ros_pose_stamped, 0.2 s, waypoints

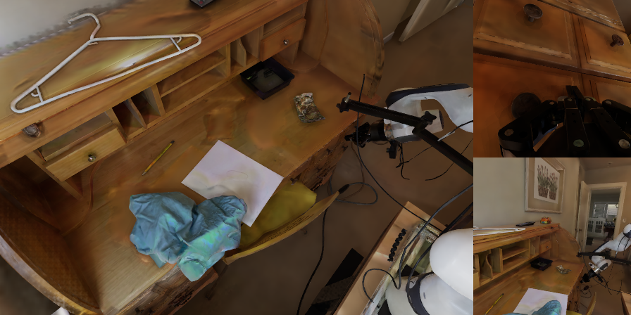R 432 -481 43, 66 19 -73, -25 97 3, 0. Camera 308 364 1054, 35 -38 -86, -74 -67 0
pose: {position: {x: 0.4315, y: -0.4815, z: 0.0434}, orientation: {x: -0.111, y: 0.923, z: 0.059, w: 0.363}}
gripper: {position: 0.0000}

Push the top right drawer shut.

pose: {position: {x: 0.4424, y: -0.4864, z: 0.0384}, orientation: {x: -0.104, y: 0.921, z: 0.057, w: 0.371}}
gripper: {position: 0.0003}
